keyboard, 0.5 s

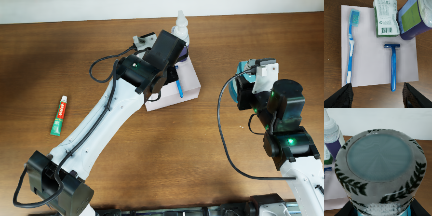R 230 653 341, -17 44 88, 98 1 18, 41. L -9 662 366, 5 83 55, 94 -23 26, 48. Camera 899, 0 93 36, 100 0 0

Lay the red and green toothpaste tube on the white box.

R> a112 f6 w46 q9 l1 x41 L> a138 f31 s21 k3 e8 j6 z13
